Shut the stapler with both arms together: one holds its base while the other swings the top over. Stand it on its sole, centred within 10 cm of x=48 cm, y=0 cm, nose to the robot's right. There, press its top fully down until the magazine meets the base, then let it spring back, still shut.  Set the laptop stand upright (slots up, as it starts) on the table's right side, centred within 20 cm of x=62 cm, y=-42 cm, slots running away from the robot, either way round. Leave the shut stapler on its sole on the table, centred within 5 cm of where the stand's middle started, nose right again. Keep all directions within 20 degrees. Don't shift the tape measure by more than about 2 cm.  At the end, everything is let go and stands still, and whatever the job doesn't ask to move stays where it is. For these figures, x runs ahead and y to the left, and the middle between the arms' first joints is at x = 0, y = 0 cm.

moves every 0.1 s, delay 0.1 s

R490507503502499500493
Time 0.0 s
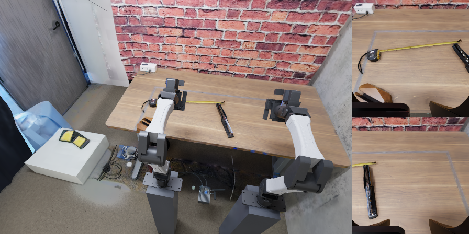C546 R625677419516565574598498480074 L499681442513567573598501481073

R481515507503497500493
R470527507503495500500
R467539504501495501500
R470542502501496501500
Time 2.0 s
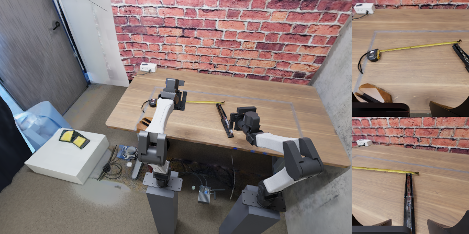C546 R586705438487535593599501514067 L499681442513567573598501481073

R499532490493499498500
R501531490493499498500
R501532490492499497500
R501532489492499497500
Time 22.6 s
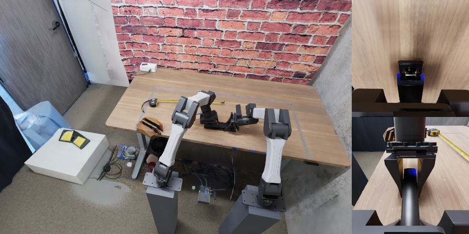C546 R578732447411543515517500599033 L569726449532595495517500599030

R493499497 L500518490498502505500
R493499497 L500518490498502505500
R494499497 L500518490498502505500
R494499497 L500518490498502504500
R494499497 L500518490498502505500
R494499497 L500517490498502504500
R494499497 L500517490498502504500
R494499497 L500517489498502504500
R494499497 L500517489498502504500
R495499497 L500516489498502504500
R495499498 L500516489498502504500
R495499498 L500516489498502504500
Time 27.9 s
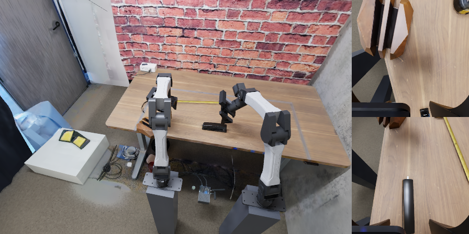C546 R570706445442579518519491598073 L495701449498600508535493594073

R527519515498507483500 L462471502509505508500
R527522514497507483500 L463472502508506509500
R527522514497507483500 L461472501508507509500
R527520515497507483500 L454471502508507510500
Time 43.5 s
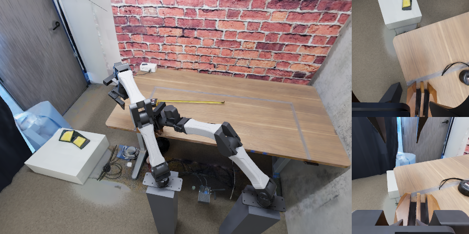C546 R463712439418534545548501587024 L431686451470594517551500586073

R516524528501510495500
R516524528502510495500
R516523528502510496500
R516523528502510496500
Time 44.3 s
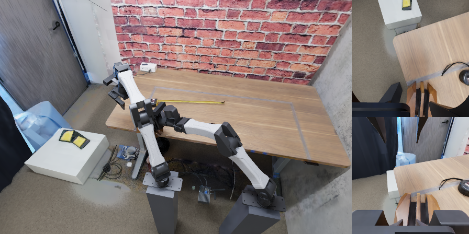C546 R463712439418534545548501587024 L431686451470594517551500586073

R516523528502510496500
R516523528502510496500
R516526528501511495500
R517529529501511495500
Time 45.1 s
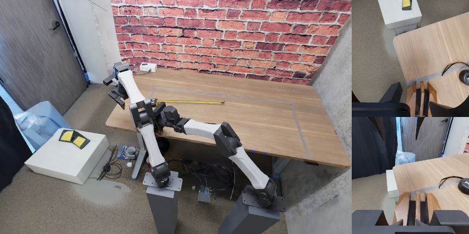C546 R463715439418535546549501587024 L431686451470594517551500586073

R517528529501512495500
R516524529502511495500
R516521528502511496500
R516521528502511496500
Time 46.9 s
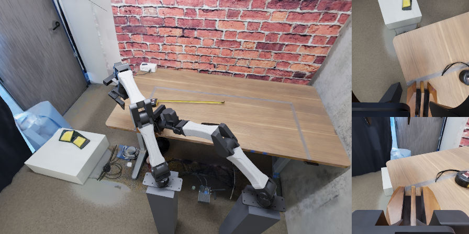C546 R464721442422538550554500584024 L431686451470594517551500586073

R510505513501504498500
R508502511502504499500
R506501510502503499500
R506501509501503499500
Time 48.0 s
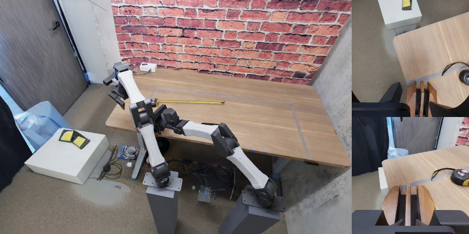C546 R466721444424538552556499583024 L431686451470594517551500586073

R511525505498501496500
R510525503498501495500
R510526503498501495500
R510526503498501495500
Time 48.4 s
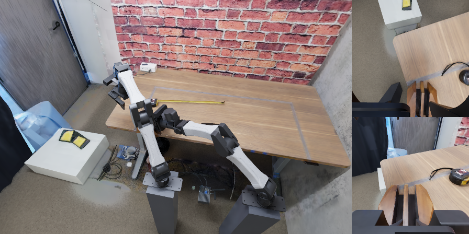C546 R466722445424538553557499582024 L431686451470594517551500586073

R511529503497501495500
R511532503497501494500
R511532503497501494500
R511532503497501495500
R511531503497501495500
R511532502497501494500
R511532502497501494500
R511532502497501494500
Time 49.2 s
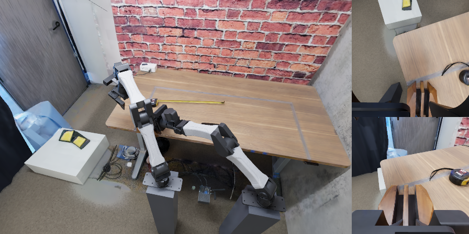C546 R466722445424537553556499583024 L431686451470594517551500586073

R511531502497501494500
R511532502497501494500
R511531502497501494500
R511531502497501494500
R511532502497501494500
R511531502497501494500
R511531502497501494500
R511532502497501494500
R511531502497501494500
R511531502497501494500
R511531502497501494500
R511532502497501494500
R511531502497501495500
R511531502496501495476
R511531502496501495476
R512527503497502495490
R512526502497502495492
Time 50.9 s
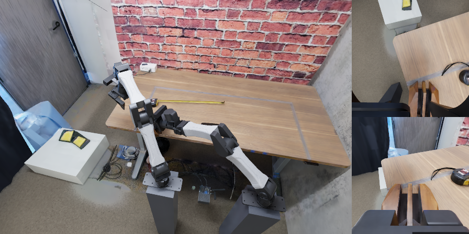C546 R466724445423537552555499583008 L431686451470594517551500586073

R512526503497502495492
R512527503497502495492
R512526503496502495492
R512526502496502495492
R512526503497502495492
R512526503497502495492
R512526503497502495492
R512526502496502495492
R512526502496502495492
R512526503497502495492
R511518503498502496492
R510510503498502497492
R509498504499502498492
R509487504501502500492
R508479505
R508473505502502502492
R507472505502502502492
R507474505502502502492
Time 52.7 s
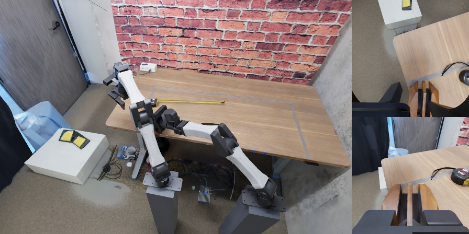C546 R466724445423538552555499583008 L431686451470594517551500586073

R507473505502502502492
R507473505502502502492
R507473505502502502492
R507474505502502502492
R508473505502502502492
R506474505503502502492
R506474505503502502492
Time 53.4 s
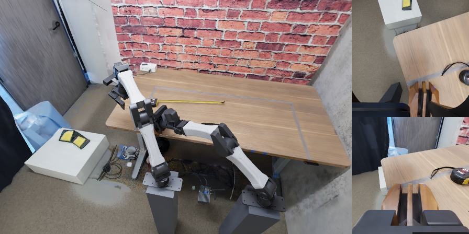C546 R466724445423538551555499583008 L431686451470594517551500586073

R505474505503502502492
R505474505503502502492
R505474505503502502492
R505474505503502502492
R505474505503502502492
R504476505503502503492
R501477505503501504492
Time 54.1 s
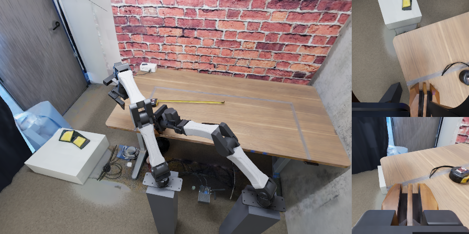C546 R468723445424540552556499583008 L431686451470594517551500586073

R499478503503500504492
R496479501503500504492
R495479500503499504492
R494478500503499504492
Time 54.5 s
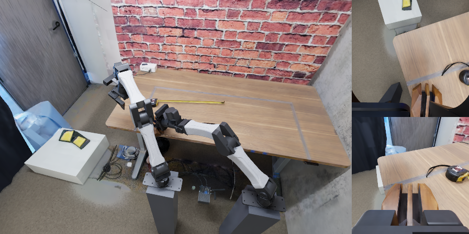C546 R469723446425540553557499582008 L431686451470594517551500586073

R494478500504499504492
R494478500504499504492
R494478500503499504492
R494478500503499504492
R494478500503499504492
R500466503505499506492
R505455505506499507492
R513446508506501507492
R519442511507502507492
R520445511506502507492
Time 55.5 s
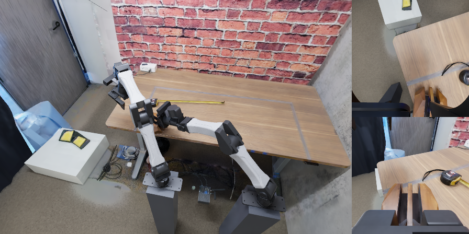C546 R473715447425537555559498581008 L431686451470594517551500586073

R525456509505502505492
R529467508503503504492
R532474507502503502492
R523481505
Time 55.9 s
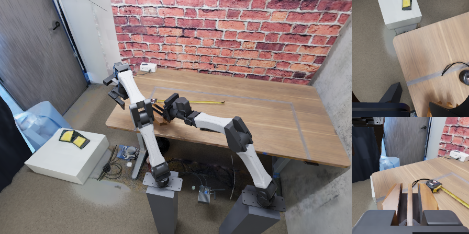C546 R484701452428532561564498577008 L431686451470594517551500586073

R524483506502502502492
R528486505502502502492
R534487505502503502492
R526487505502502502492
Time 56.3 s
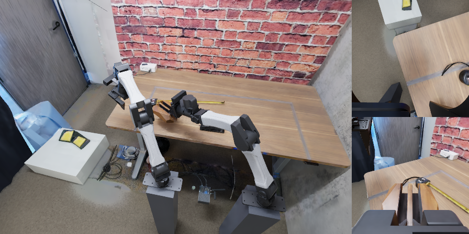C546 R493699454431532565568497574008 L431686451470594517551500586073

R527486506502503502492 L508501500
R529487506503503503492 L515502499500500499500
R534489505502503502492 L521501497
R526490505502502502492 L520491498
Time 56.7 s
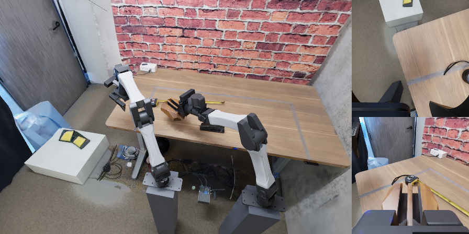C546 R507698457436531570573497568008 L433691450473595513551503586073

R527490507502503502492 L527485498505499500500
R528490506503503502492 L532485497505498500500
R532491505502504502492 L539489496504497499500
R525491505502503502492 L531490499504497500500
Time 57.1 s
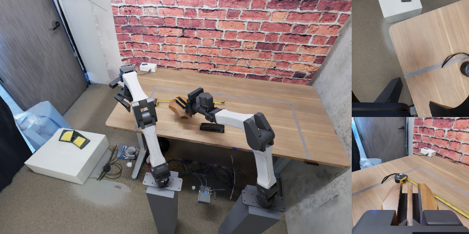C546 R517697460440531574577497564008 L440690450474596514551502586073

R527491507502504502492 L532492498504496499500
R529491507502504502492 L535493497504496499500
R534492507502505501492 L541494495503496498500
R526492507502504501492 L533491497504496499500
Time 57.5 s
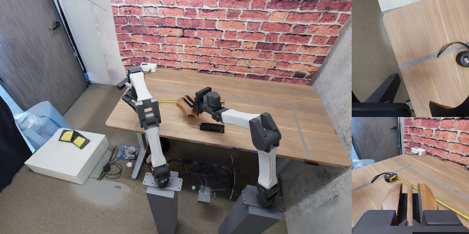C546 R530696462446531578582497557008 L453692449477596513551501586073

R527491507502504502492 L533492497504496498500
R529492507502505502492 L535494497504495497500
R535493507502506501492 L541495496503495496500
R527493507502505501492 L535493498504496497500
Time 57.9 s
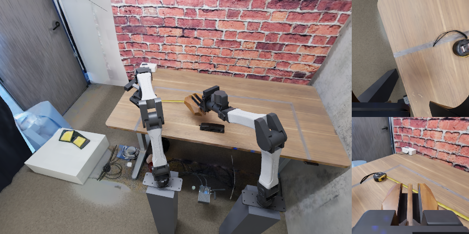C546 R540695465451531582586497552008 L462693448478597512549500587073

R528493507502505501492 L536493498504496496500
R529494505502505501492 L538494496504495495500
R535495505502506501492 L543495495503495494500
R528495505502505501492 L535494497504496495500
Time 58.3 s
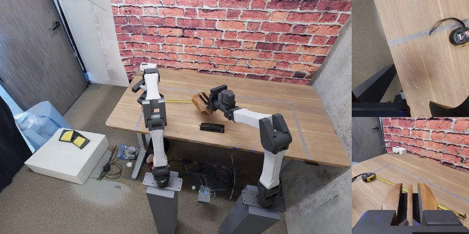C546 R553694467459531586590497544008 L475694448481598511547499588073

R529495505502505501492 L536494497504495494500
R530495503502505501492 L538495496503495494500
R535496501502507501492 L544495496503495493500
R528496502502505501492 L536494497503496494500
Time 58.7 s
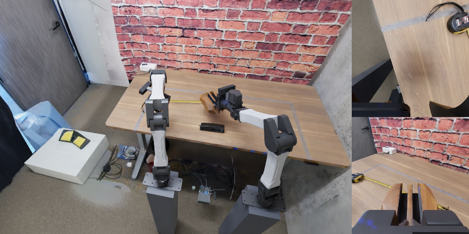C546 R563694468465531588593497537008 L484695447485598510545498589073

R529496501502505501492 L536494496503495493500
R531498499502506501492 L538494496503495493500
R537499498502507501492 L544496496502495492500
R528498499502505500492 L537494497503496493500
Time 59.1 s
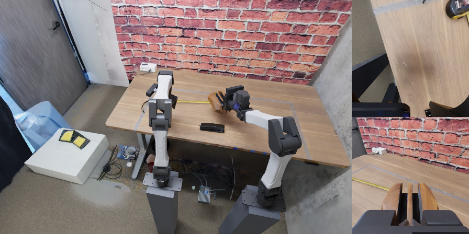C546 R577694467474530592596497528008 L498697447490599509543496590073

R529499499502505500492 L536495497502495493500
R530499498502506500492 L538497496501495492500
R536500497502507500492 L543498496501495492500
R529499499502505500492 L537499496501496493500
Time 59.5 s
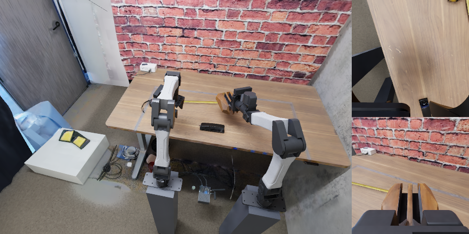C546 R587694466480530593598497521008 L507697447495599510540493591073

R530499499502505500492 L537500496500495493500
R531499498502505500492 L538502496499495492500
R537500497501506500492 L544503496498495492500
R528500499501504500492 L536504496498496493500
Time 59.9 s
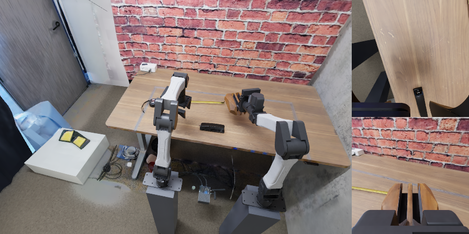C546 R600694465489530595599497512008 L519697446501599511538489592073

R527500499502504500492 L536507497497496493500
R528501498502504500492 L538507499497496493500
R534502497501504499492 L544509497496496493500
R527501498 L537506498497496494500
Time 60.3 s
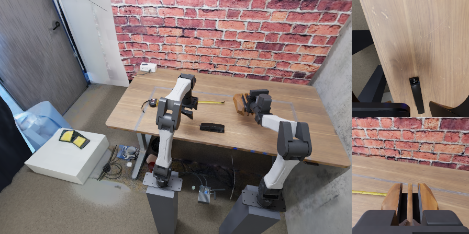C546 R614695464499530595600497502008 L532700445507599509535489593073

R527500499501502499492 L538503500499496493463
R527500499501502500492 L540500502499495493463
R532501498501502500492 L545501502499496493476
R525501499 L538500501499497494500
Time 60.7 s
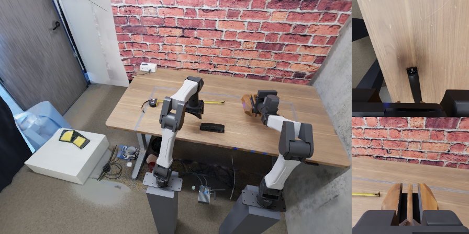C546 R626695463507530595600496494008 L543702444512599506533490594029

R525504500501501500492 L538498502500496493507
R526508501501501500492 L540497503500496493500
R532511501501501500492 L545498504500496493500
R525514502 L537498502499497494500
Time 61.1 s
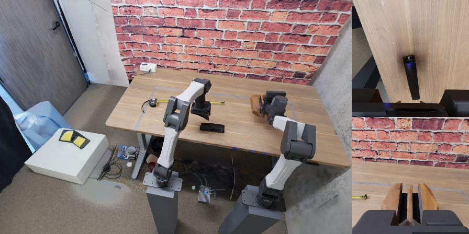C546 R636694461512528595599495489008 L552704444515599506531490595036

R522527503497500500492 L535499502499497494500
R521537505496500501492 L535499503500497494500
R524545505496500501492 L538501504500496495500
R518539503496500502492 L530500501499497496500
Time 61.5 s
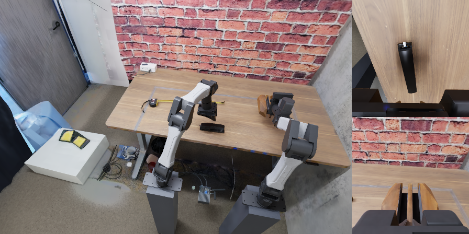C546 R647697461518526595598494483008 L563706444519598505528490595036

R515543501495500502492 L528503501498498497500
R510544503495499502492 L525505503499498497500
R509546504495499502492 L523507503499498497500
R508548501493499503492 L519509500498498498500
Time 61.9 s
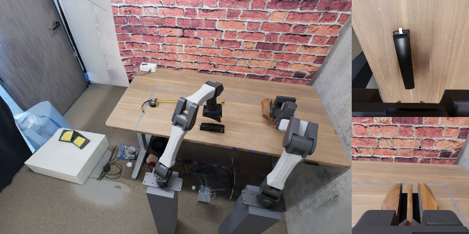C546 R653704460521528594598494480008 L569708444520598503527491596036

R505544500493498504492 L515507500498498498500
R503537501495497503492 L512505502498498499500
R501533502496497503492 L510503503
R499528502496497502492 L509501502
